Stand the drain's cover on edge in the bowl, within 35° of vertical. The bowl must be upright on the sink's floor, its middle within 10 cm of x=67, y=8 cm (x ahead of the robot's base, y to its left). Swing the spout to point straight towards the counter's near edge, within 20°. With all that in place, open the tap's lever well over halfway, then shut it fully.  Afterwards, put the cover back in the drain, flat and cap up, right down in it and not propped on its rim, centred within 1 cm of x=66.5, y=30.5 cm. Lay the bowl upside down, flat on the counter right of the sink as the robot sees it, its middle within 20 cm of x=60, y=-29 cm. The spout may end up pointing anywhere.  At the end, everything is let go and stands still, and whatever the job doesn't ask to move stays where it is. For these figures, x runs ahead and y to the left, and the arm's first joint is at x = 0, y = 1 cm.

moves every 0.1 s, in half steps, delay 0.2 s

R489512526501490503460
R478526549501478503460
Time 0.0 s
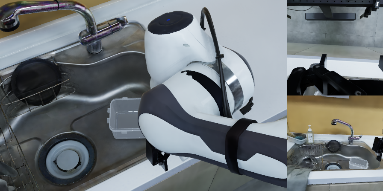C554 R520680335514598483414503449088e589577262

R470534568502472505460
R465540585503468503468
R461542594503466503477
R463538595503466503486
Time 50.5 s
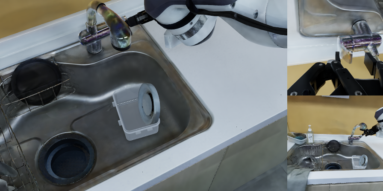C554 R490689455438568539431476432046e578603336

R476524551505498504500
R496520555
R510518557
R516518559
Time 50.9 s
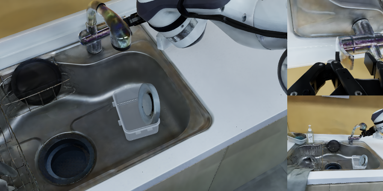C554 R485693459437567540431476431046e576608340

R513520556
R509524554502494501500
R504526552502494501500
R501526548502494501500
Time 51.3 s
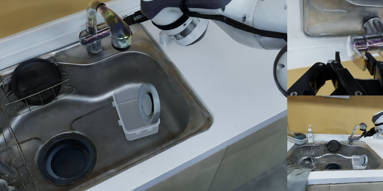C554 R489695465438566541430476433046e576612343

R499524543501494503500
R496518535501494503500
R495516531500494500500
R495516531500494500500
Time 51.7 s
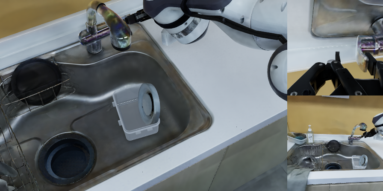C554 R490698469437566542430476433046e575616345

R495518531500494500500
R497518531
R498518530
R498516525
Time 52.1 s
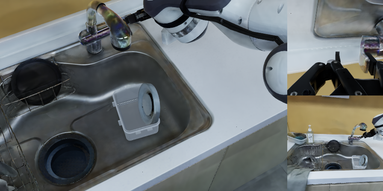C554 R490700471437566541431477432046e574619346

R498512521
R498510519
R497508516
R497508516
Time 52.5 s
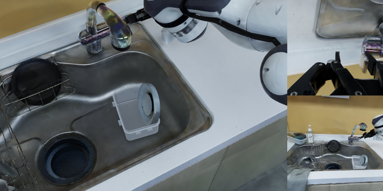C554 R490701473437566541431477432046e574621347

R497508516
R500506515
R503506514
R503506512
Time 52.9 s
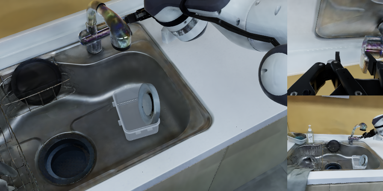C554 R489701473436566540432476431046e574621348

R506504511
R507504509
R509504510
R509504510
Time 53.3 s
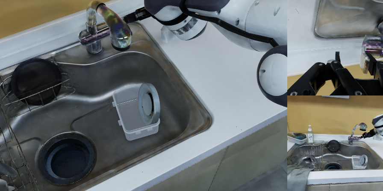C554 R489701474436566539433475430046e573622348

R498492490
R488480468
R479468449
R468456427
R462448412
R464444402
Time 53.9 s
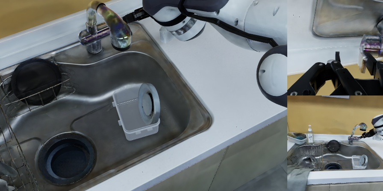C554 R487700473436566540433476430046e573621347

R466452402
R468462408
R462468412
R465476421
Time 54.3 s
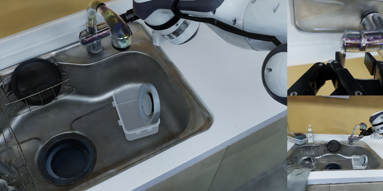C554 R482695466436565541432478430046e572615344

R461480424
R460484426495498502500
R458486427494498504500
R457488429494498504500
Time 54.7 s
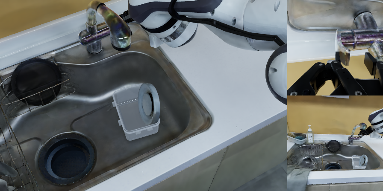C554 R480692462437566542431479430046e572611341

R455488428494498504500
R450486424494498504500
R446484420492496503500
R445484417492496503500
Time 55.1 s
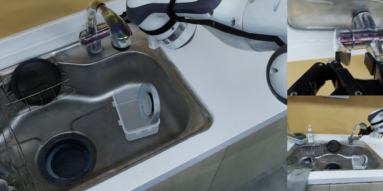C554 R480692461438565543430480431046e572611341

R445484417492494503500
R446484418489494504500
R446484418489494504500
R446484418489492504500
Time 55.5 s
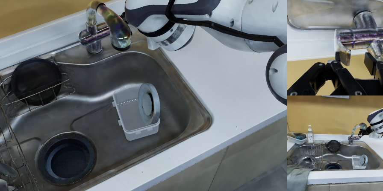C554 R480692461439565545430481432046e572610341

R446484418489492504500
R446484418489492504500
R446484418489492504500
R446484418489492504500
R466490437489492504540
R487498459489492504540
R509504480489494504540
R516502487492496503531
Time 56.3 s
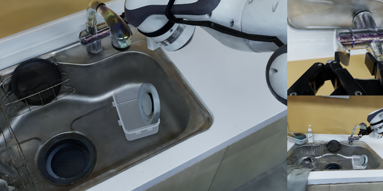C554 R479692460438565544430480431053e572610341

R549478487492498503522
R571454477494498504513
R561440450482506501505
R546432420470512498500
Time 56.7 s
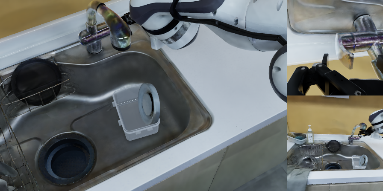C554 R483692461438566542431478432086e573610340

R519438392459520495500
R502446381455524493500
R498456379454528491500
R503464383453528488500
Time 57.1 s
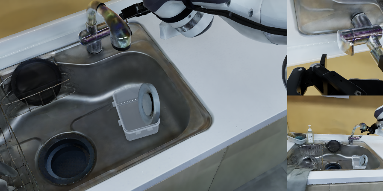C554 R488684457439570537427468439088e575603335

R495470387456532490500
R483470390460534491500
R485480409470526494500
R460480411479528498500
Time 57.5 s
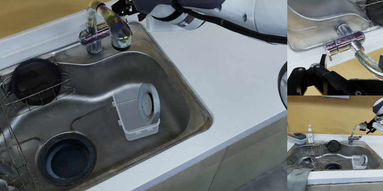C554 R485678445446579529419460458087e570595326

R431476409486530503500
R419474410492528503500
R404472415495536507500
R402474420497542507500
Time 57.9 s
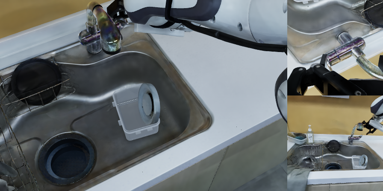C554 R483679439453584528412459475087e566592321

R400474430498550510500
R398474438500552511500
R398476449500554511500
R398478460499552513500
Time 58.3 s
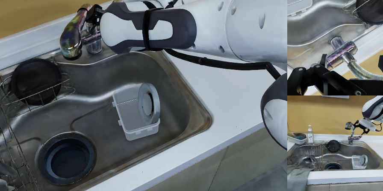C554 R471679432460584536409459495087e560591316

R396482472499552513500
R395488487497552512500
R394496504495552511500
R397502516496552509500
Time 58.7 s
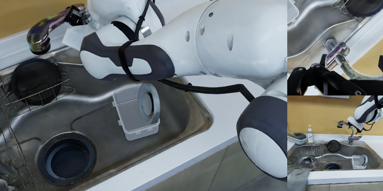C554 R460676428469583546412456520087e551592311

R425512507497550503500
R452516494497548497500
R493532475497542488500
R526548461493538482500
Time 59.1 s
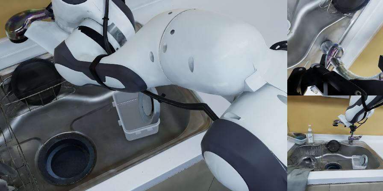C554 R449675428480583552422455542087e541597310

R541558457493530482500
R557570464491530481500
R571576472491530481500
R580582476491530481500
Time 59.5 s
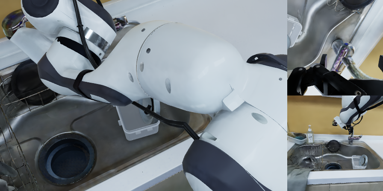C554 R450679424496584554427461556087e535600307

R563566480490522487500
R563570475490522487500
R567574470489524484500
R578582466488526482500
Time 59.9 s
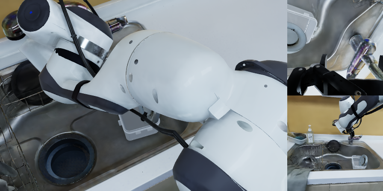C554 R459687423511585552432468566087e532602306

R559568469491520485500
R561570470491520485500
R568574469489524484500
R578582466488526482500
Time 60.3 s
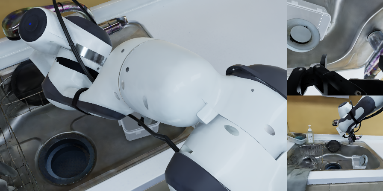C554 R467696422523584548437475574087e530605306

R561568470490520487500
R558572471491522485500
R563576471489524484500
R568584469488528482500
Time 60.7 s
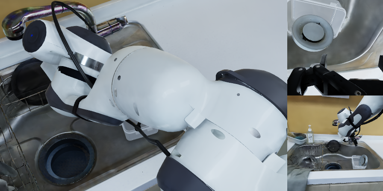C554 R475704420534583544444481580087e527608307

R551568474490522487500
R542576479490522487500
R539586480489524486500
R540594478487526485500
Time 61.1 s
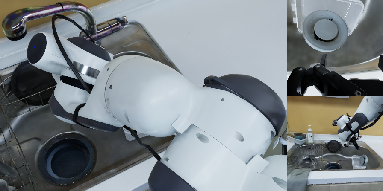C554 R483713418546580539451486586087e524613308

R532586481487522490500
R523582486487520494500
R517574486486520496500
R513568484486520496500
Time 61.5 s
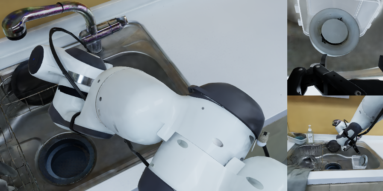C554 R488722418556576534458491590087e520621310

R511564485487518499500
R509560484487516501500
R508554482486514503500
R509550480486514503500
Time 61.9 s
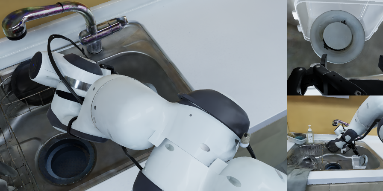C554 R489728418561573531463492592087e517629313

R509546480486514503500
R510546478486514503500
R510548478485514504500
R508544477485512504500
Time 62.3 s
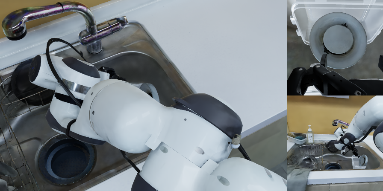C554 R490732419564571529465493593087e516634315

R508538477486510507500
R508534477486510507500
R507530475485510509500
R509528475485510509500
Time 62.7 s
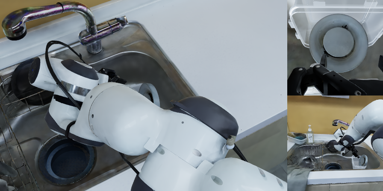C554 R490734419565570528466494594087e516637316

R509528474483510508500
R509522480486508507500
R506514485489504504500
R501504492495500502500
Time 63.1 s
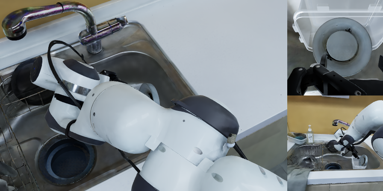C554 R490737417565572524469496595087e516638317

R499498493
R497496492
R498494495
R502494496
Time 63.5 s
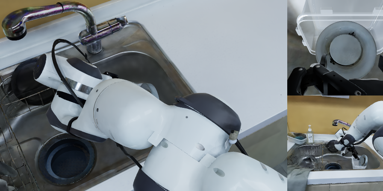C554 R491738417564574521471498596087e517638318

R503494497
R503496497
R505498498
R506500496
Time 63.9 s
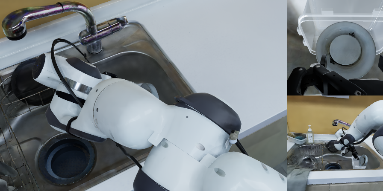C554 R490738416563574521470498595087e517638318

R505500498
R504498500
R504498502
R503498503
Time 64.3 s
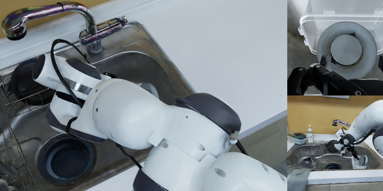C554 R490738416564574521470499595087e517637318

R501498503
hold
hold
hold
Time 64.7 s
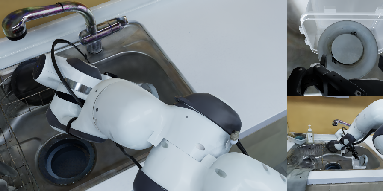C554 R491738416564574521470499595087e517637318

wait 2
R514528508499500502500
R527550512498498504500
R527552512
R529556513
R525552513500498504500
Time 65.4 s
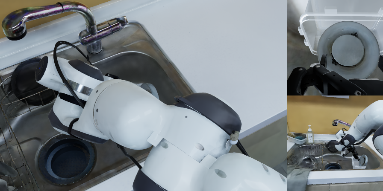C554 R493740416564574521470499595087e517637318

R520550513500496504500
R518548514
R514538513
R513530515
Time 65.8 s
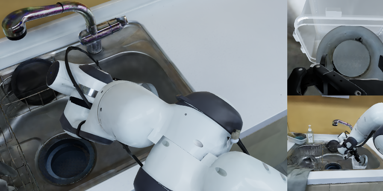C554 R497746416563575521469500595087e518637318

R513522516
R512518518
R514516519
R515516520
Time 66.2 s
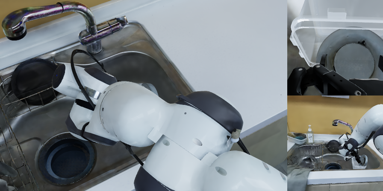C554 R500749417562575521469500595087e518637319

R516514518
R511512516
R505510513
R499508513
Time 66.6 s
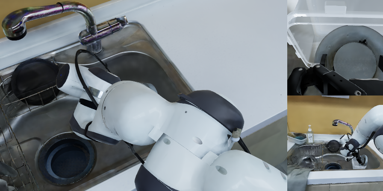C554 R502751418562575521469499595087e518637319

R499506513
R500506511
R500506509
R499506506
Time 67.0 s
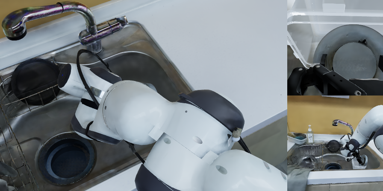C554 R502751418562576521469499595087e518637319

R497506503
R496506500
R496504500
R497502503
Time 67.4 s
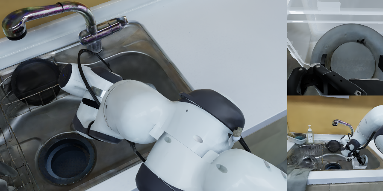C554 R503751419562576522468499595087e519637320

R497500503
R497500503
hold
hold
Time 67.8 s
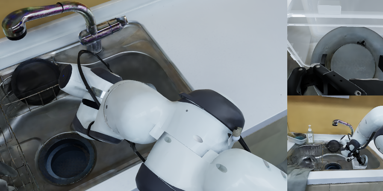C554 R503752419562576522468499595087e519638320

hold
hold
hold
hold
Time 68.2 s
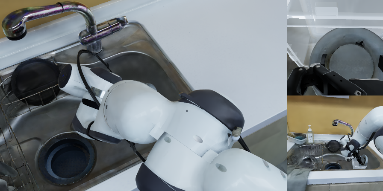C554 R502752420561576522468499595087e519638320

R503498499499502502460
R503498499499502502460
R501498498499502502460
R501498498499500502460
R499498497500500500460
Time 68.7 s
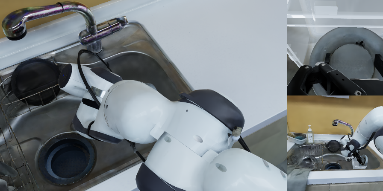C554 R502752420561576522468499595074e519638320

R500498496500500500460
R500498496500500500460
R500498496
hold
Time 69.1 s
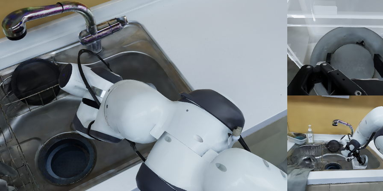C554 R502752420561576522468499595073e519637320

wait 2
R492474494
R486448492
R482404490
R483368488
R472352479496500505490
R463350471491496511490
R449392456488494519490
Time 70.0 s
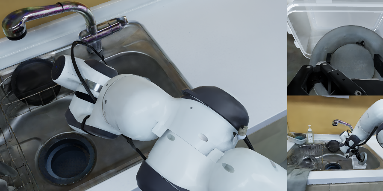C554 R498741419560577522468497595073e520632318

R442436444484494526490
R441476439481496529490
R437498440480494531490
R430506445480492535490
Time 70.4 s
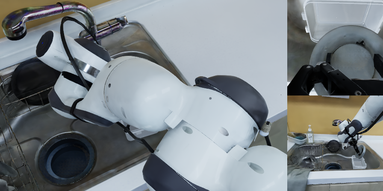C554 R488724415552583521467497594073e523621315

R433508453483492534490
R432506455484494537490
R429504454483494538490
R434502456483494534490
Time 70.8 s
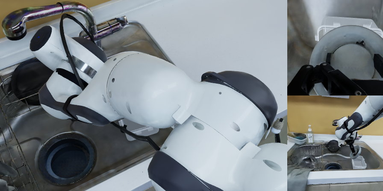C554 R476724407538591515464499593073e525616314

R433506453482494536490
R430512454481492538490
R441516461485494535490
R442526462484494537490
